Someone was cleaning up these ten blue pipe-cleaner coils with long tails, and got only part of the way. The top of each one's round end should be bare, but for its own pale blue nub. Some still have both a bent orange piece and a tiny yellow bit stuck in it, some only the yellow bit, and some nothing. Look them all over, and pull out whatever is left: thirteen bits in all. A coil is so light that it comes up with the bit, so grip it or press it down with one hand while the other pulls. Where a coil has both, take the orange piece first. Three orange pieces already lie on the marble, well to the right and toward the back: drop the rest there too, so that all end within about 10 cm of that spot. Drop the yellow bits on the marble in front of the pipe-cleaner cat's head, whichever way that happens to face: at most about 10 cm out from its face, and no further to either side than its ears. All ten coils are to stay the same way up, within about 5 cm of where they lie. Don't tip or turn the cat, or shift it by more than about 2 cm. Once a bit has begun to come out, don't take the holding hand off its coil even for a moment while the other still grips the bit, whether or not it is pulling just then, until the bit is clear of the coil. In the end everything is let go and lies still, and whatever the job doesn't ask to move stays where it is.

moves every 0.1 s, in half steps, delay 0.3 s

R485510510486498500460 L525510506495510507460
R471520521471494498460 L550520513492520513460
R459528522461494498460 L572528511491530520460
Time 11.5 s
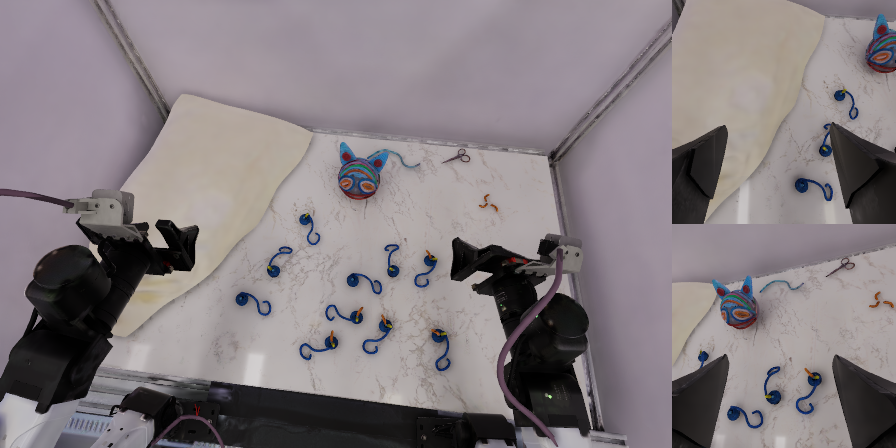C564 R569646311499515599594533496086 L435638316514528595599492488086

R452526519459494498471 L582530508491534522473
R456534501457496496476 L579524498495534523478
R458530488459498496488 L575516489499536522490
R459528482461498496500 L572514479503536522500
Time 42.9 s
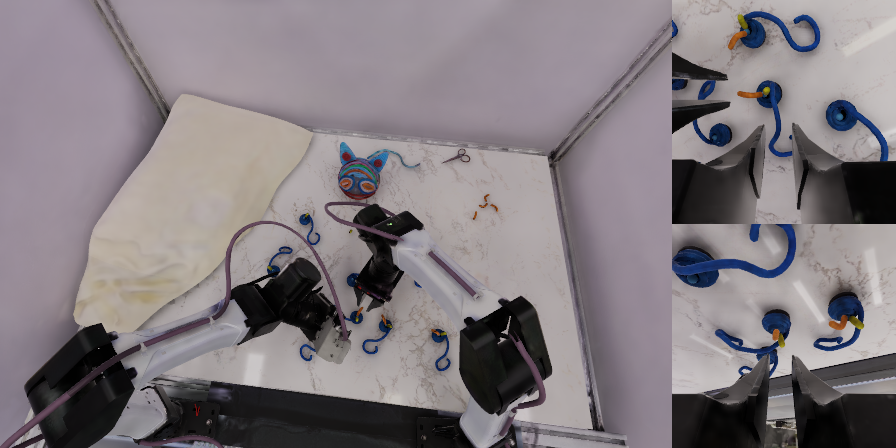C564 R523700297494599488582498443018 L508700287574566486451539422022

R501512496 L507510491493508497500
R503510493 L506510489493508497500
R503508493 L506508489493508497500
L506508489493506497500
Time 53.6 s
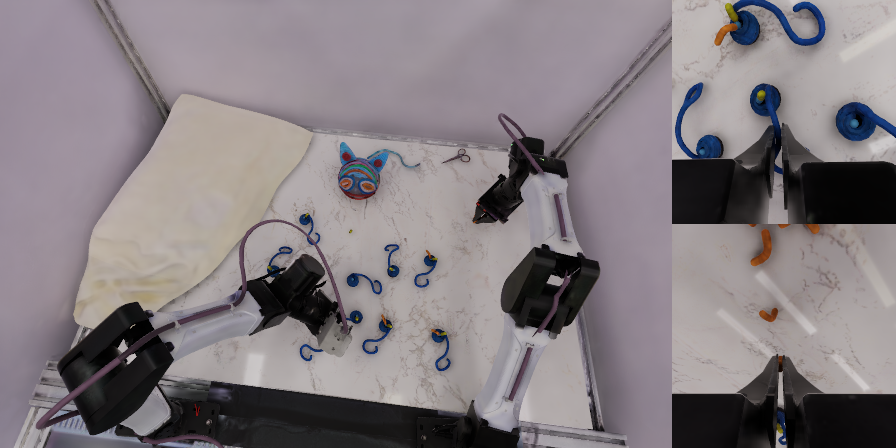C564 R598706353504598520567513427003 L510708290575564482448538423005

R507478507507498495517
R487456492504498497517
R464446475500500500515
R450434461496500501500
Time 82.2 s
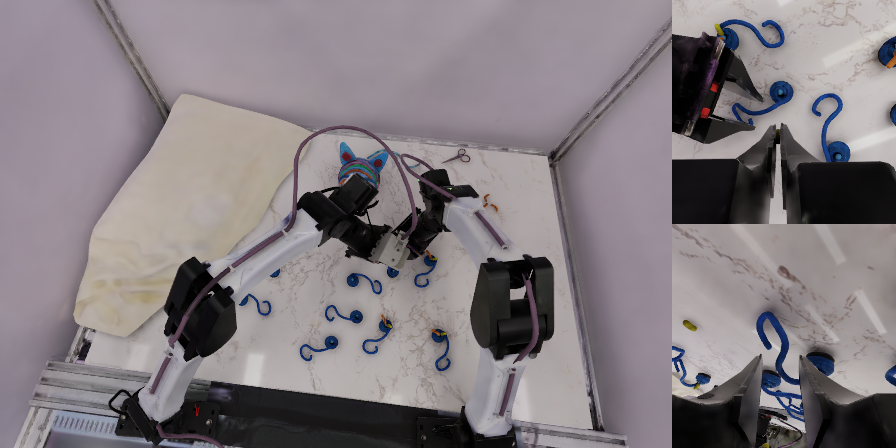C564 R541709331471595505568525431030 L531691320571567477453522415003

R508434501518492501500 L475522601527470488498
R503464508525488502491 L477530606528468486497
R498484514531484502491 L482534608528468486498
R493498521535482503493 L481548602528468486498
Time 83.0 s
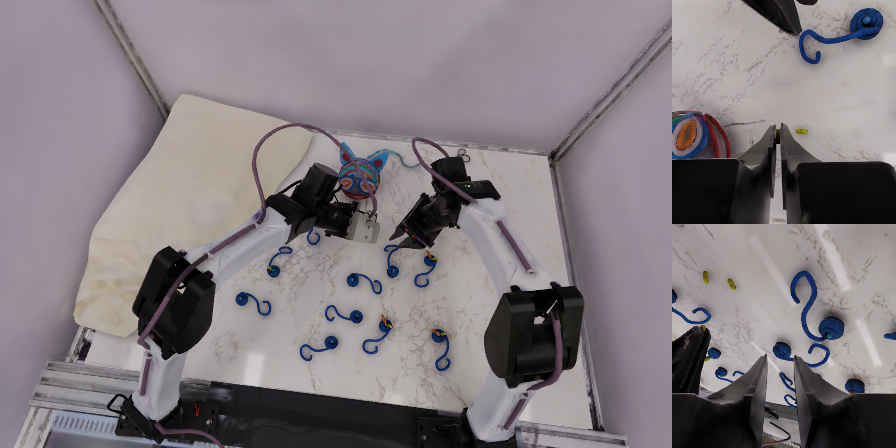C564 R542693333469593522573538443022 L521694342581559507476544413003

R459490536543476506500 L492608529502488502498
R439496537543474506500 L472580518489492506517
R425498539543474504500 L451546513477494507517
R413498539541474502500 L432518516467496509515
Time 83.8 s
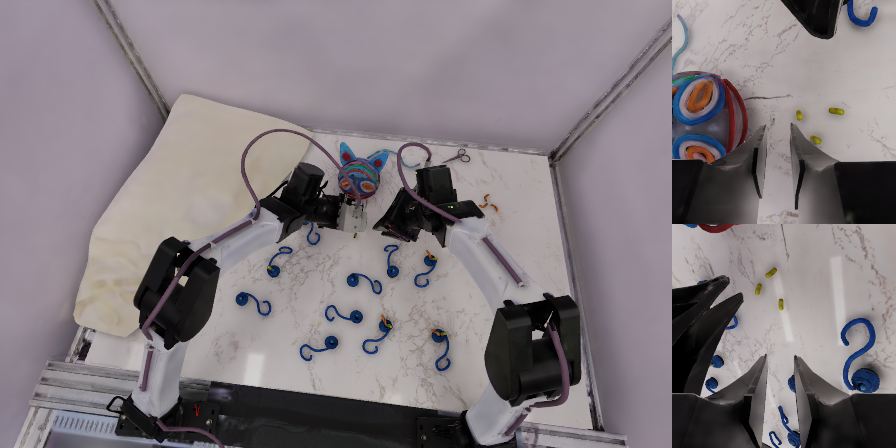C564 R530692341461580546580554474022 L515698354582554518487548413019

R417520539532486497500 L418538482442510507500
R415534537532486497500 L414564476438510505500
R413546537530488496500 L406580469436508505500
R420544536530490498500 L416582464440508503500
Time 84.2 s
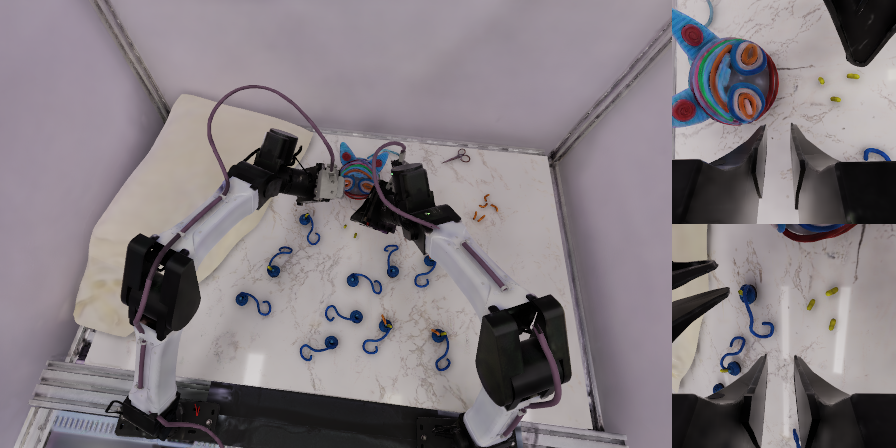C564 R517687346455570556581558492022 L504685360583554512489537408019

R432548532526492498500 L436578463448508502500
R446548528522494499500 L458574464456508501500
R457550525518496497500 L472574464462508500500
R468550517514498498500 L481572468467506499500
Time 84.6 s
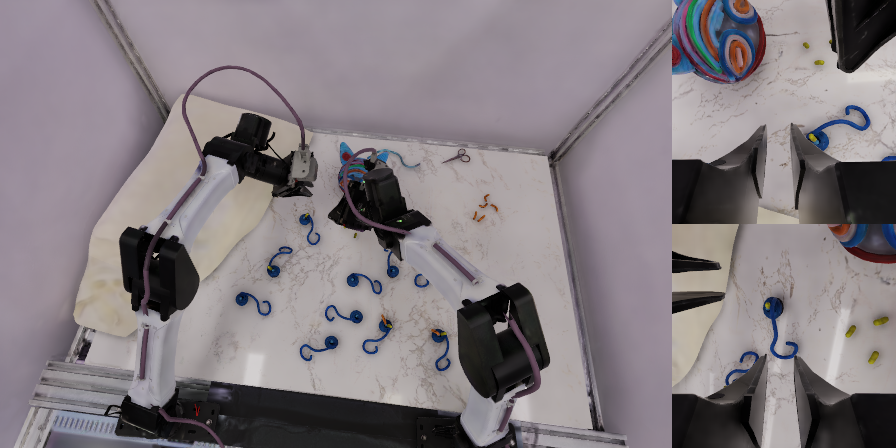C564 R504690349452563561582557505022 L490686361583556501488518402019

R475550510508498499500 L494574473474506500500
R481548507 L499572480480504499500
R484546504 L504574485484502498500
R484548502 L506578485484502498500
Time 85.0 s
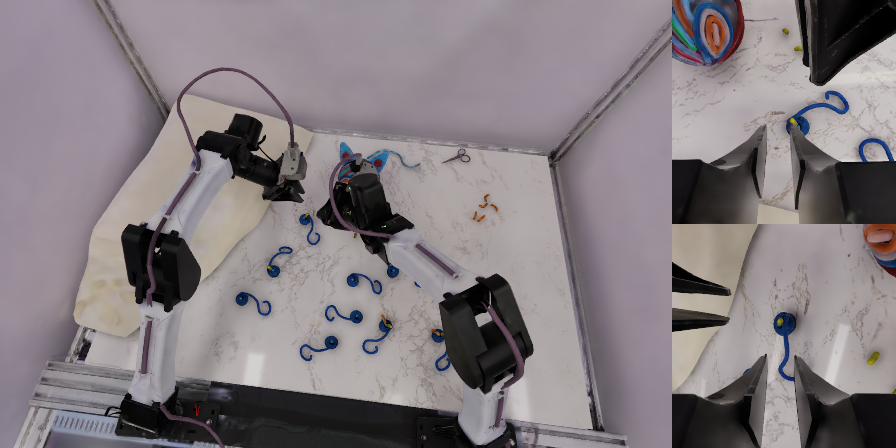C564 R498693352451558565582557512022 L486688358583555493486508401019

R484550498 L508578487484502500500
R481552497 L511568490488502500500
R483552496 L511566492490502499500
R487548496 L507568491488500500500
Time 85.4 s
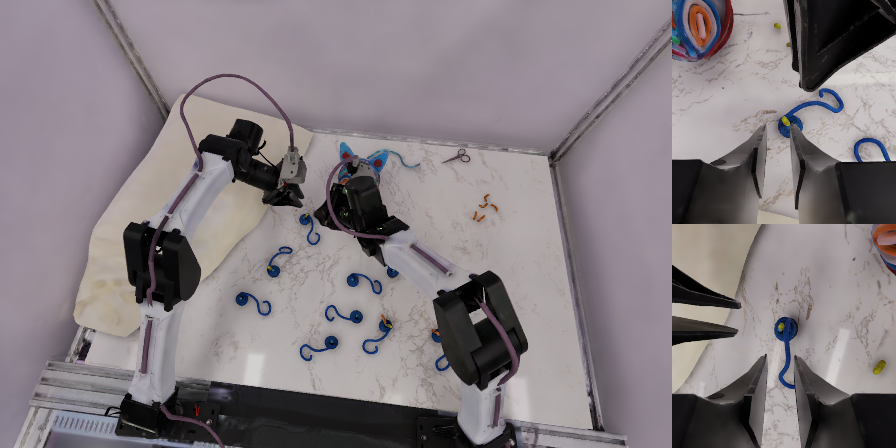C564 R497695353450556566581557513022 L486692357583555491486505401019

R491544497 L506562489486500500500
R495540497 L506556489486502500500
R496538499 L506548489486502500500
R495538497 L506548487486502500500
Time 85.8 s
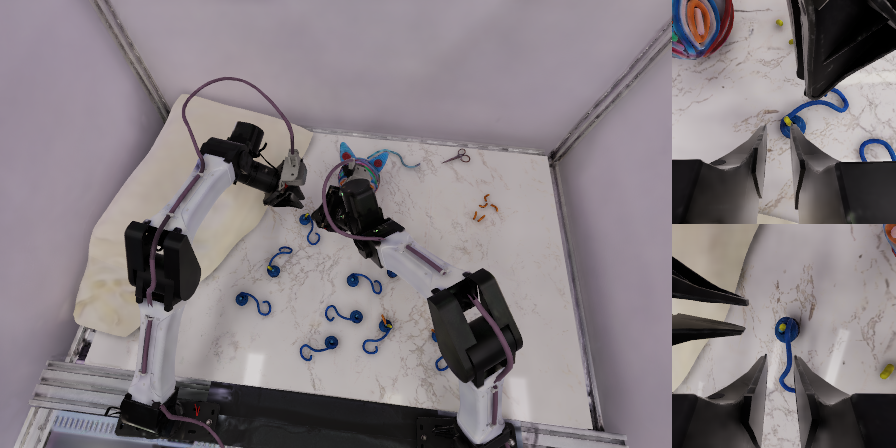C564 R495697353450556566581556514022 L486694358583555491486506401019

R495538497 L506548487486502500500
R495536497 L504548487486502500500
R495524497 L504540489488502500500
R496506501 L503522491494500499500
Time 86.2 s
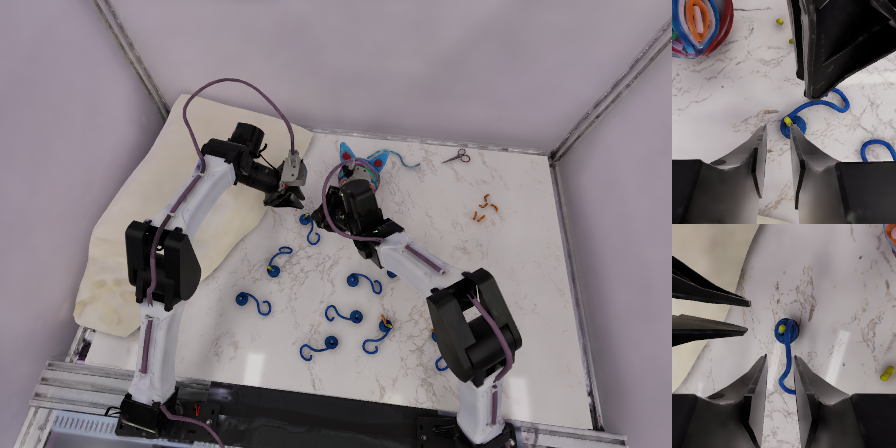C564 R495698353450556566581556514022 L486695358583555491486505401019

R498492502 L503502493
R498490502 L503492495
R500492502 L504486499
R500494500 L503480504
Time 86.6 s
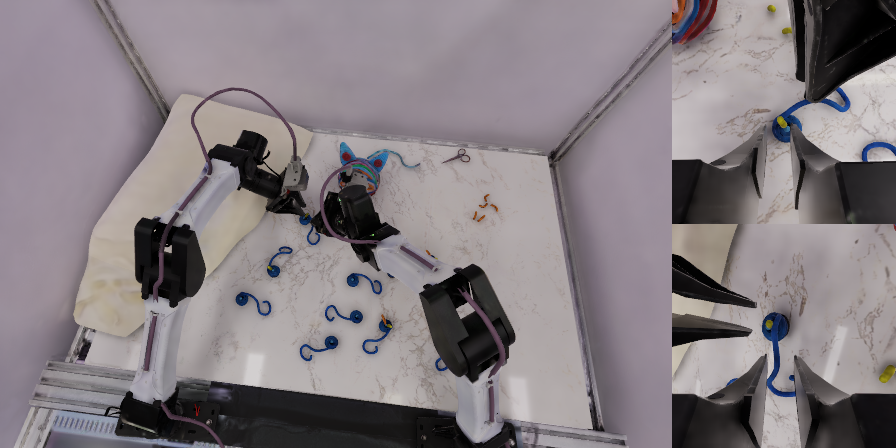C564 R494703352451557565582556513022 L486702356583554488486499401019

R500494500 L501482504
R500494500 L501480504
R502496500 L499480504
R500496500 L498482502
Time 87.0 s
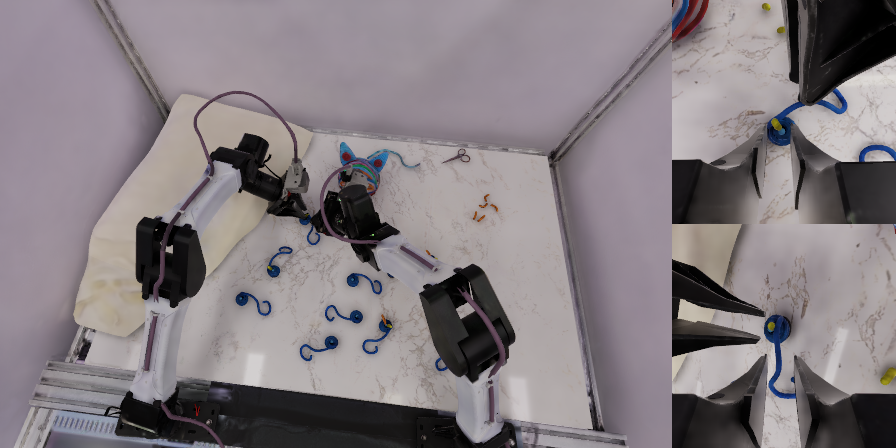C564 R494703353451557566582556513022 L487703356583554487486498401019

R500496500 L498486502
R500496500 L498494500
R502496500
R500496500 L498506500
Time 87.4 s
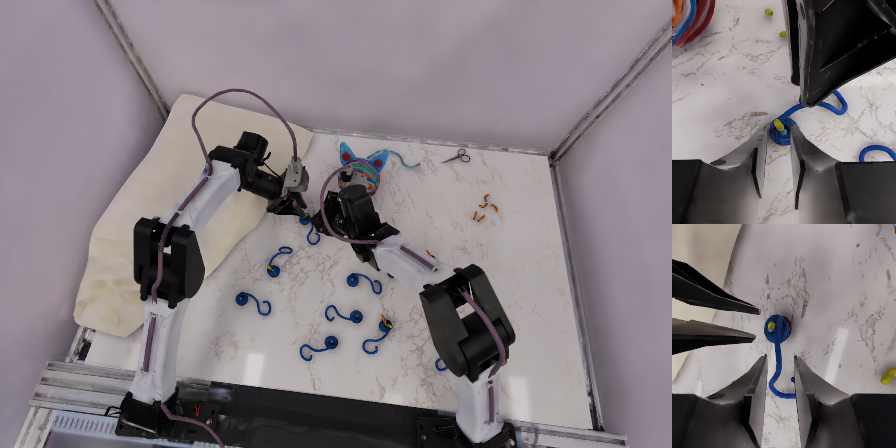C564 R494703353451557566582556513022 L487701356584554488486500401019

R502496500 L498506500
R500496500 L498506500
R500496500 L498506500
L498506500
R500496500 L498506500
R500496500 L498506500
R500496500 L498506500
R494502501 L498506500
R490506501 L498506500
R488510502 L500506500
R484514502 L498506500
R484518502 L498506500
R482522505 L500504500
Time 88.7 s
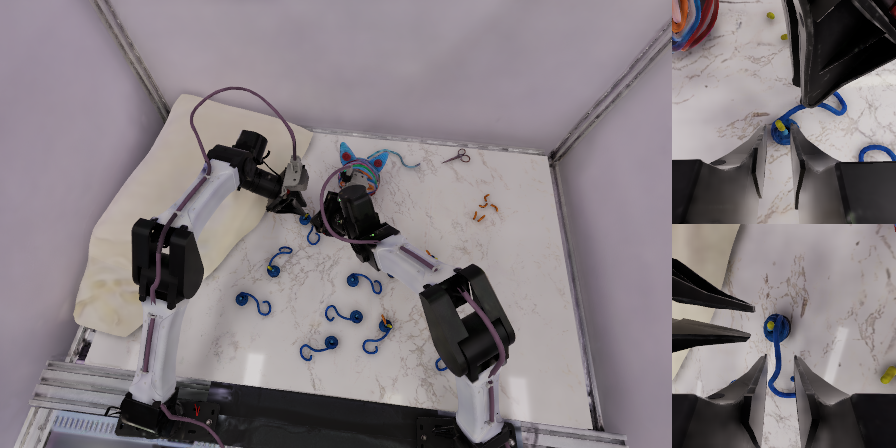C564 R494703352451557566582556513022 L487700356584553488486501401019

R484526504 L500504500
R487528506 L500504500
R489528508 L500504500
R493526507 L500504500
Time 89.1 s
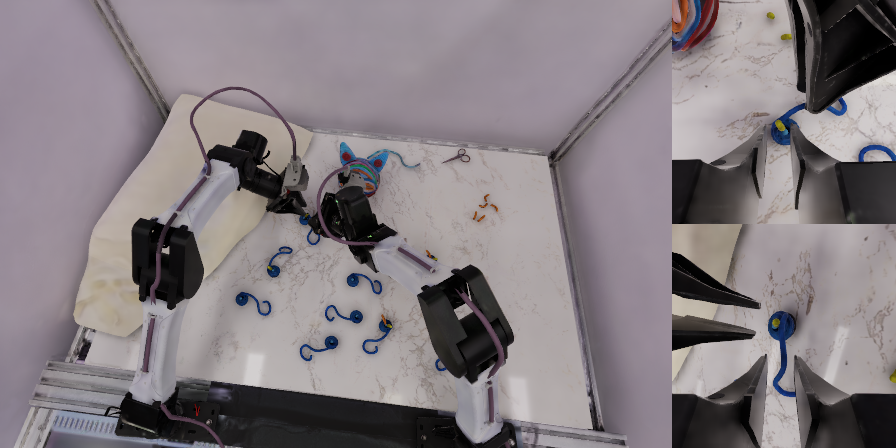C564 R493703352450557565582556513022 L487700356584553488486501401019

R493524507 L500504500
R493524507 L500504500
R493524507 L498504500
R493520505 L500504500
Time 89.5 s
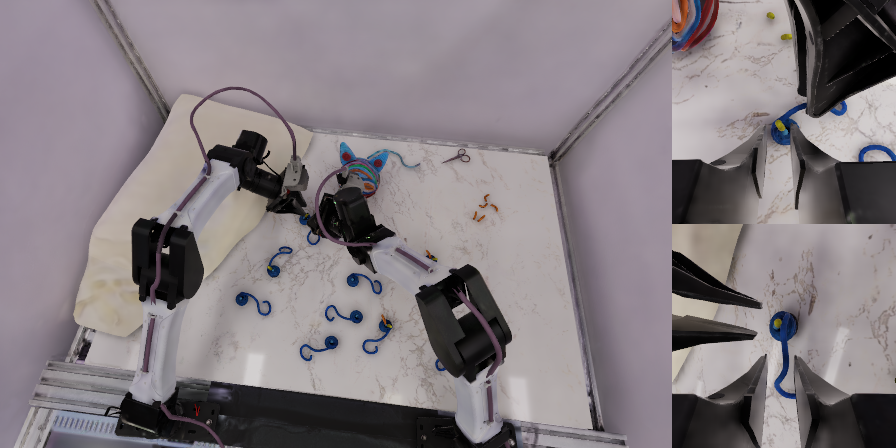C564 R492703352450557566582556513022 L487700356584553488486501401019

R495510505 L500504500
R497496507 L500504500
R497488507 L500504500
R499490504
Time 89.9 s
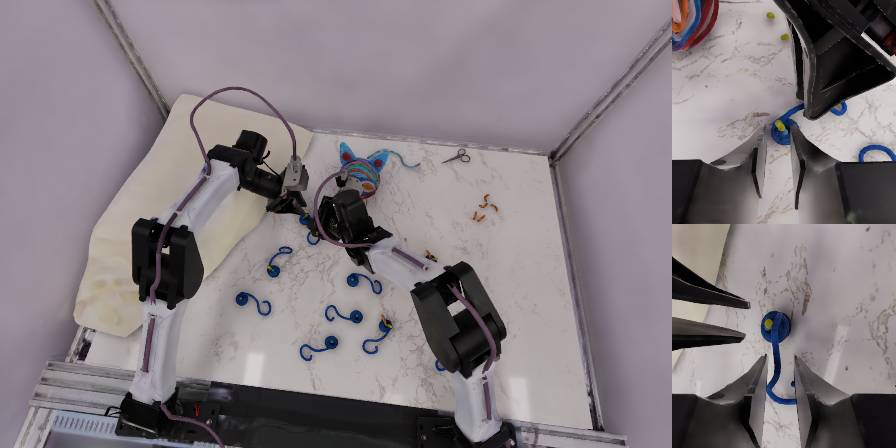C564 R492707352451558565582556512022 L487700356584553488486501401019

R500494502 L500504500
L500504500
hold
hold
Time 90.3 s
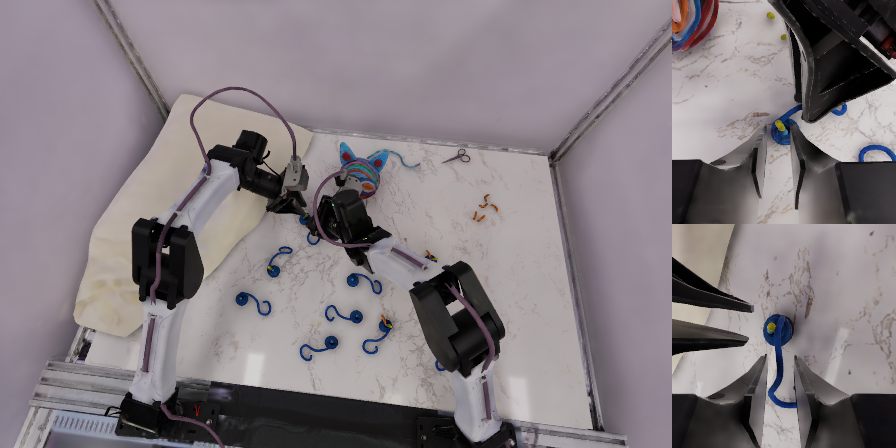C564 R491707352450557566582556513022 L487700356584553488486501401019

hold
hold
R500498500500500500478
R502498500500500500478
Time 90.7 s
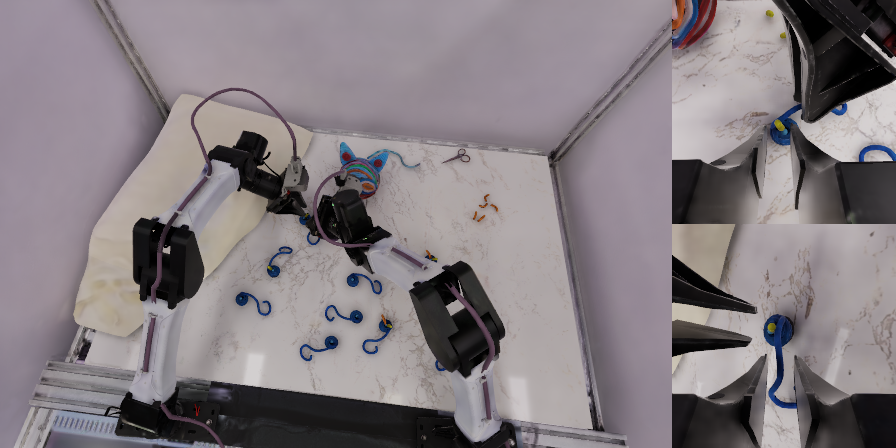C564 R491707352450557566582556513022 L487701356584554488486500401019

R502498500500500500487
hold
hold
hold
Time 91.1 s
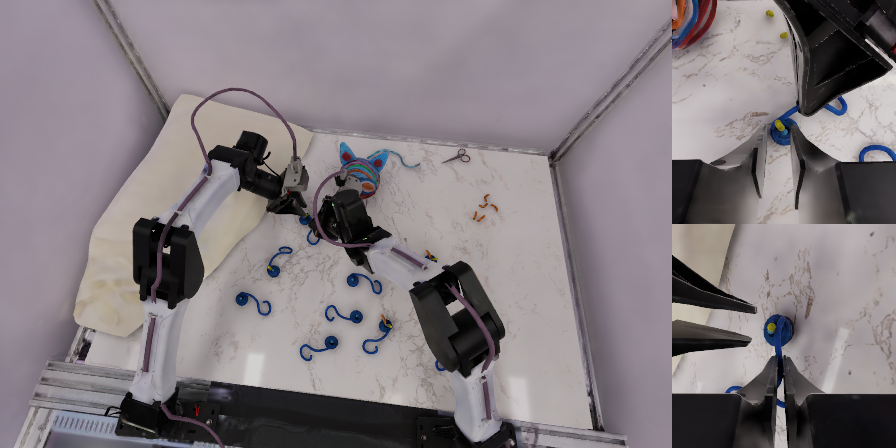C564 R491707352450557566582556513005 L487701356584554488486500401019

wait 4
L504506499
L508514497
L512518496
L510520497
L509522495
L508524497
L507528495
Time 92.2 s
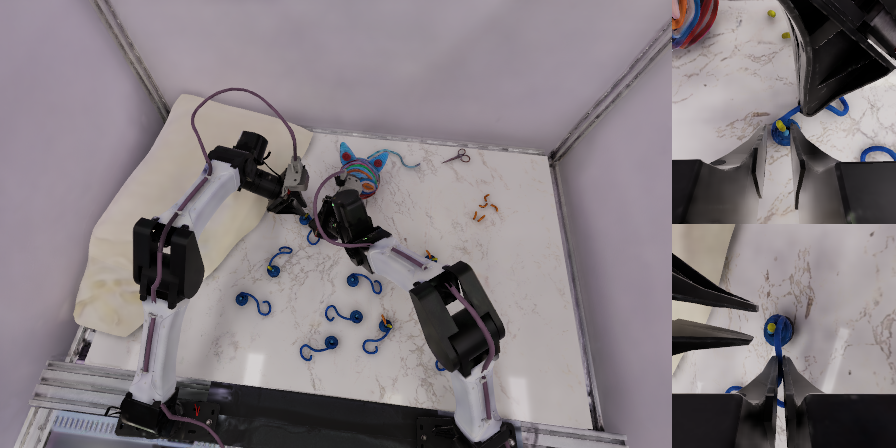C564 R491707352450557566582556513004 L487701356584553489487500401019

L507526495
L507526495
L505522495
L506520497
